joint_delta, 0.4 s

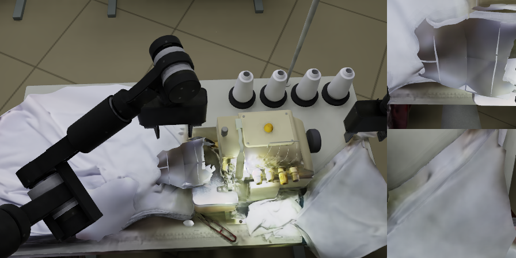R joints -68 74 101 -108 14 131 -7, 482 -440 165, 1 0 -100, 0 -100 0, 80. L joints -131 -110 146 -86 -29 122 -72, 472 43 243, -2 0 -100, 1 -100 0, 68. Camera 57 13 1032, 47 -2 -88, -4 -100 0

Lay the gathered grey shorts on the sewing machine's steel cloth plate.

R501502498501498499501500 L437500486546464489511511
